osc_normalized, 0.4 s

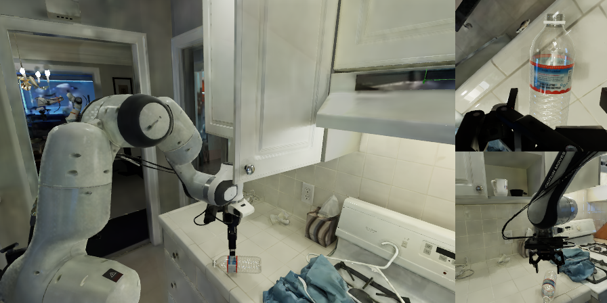R 515 92 103, -3 -5 -100, 72 69 -5, 83. Camera -34 -443 698, 68 69 -26, 71 -70 0

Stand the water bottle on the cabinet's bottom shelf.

[-0.011, -0.016, -0.242, -0.001, 0.003, -0.009, -1.00]
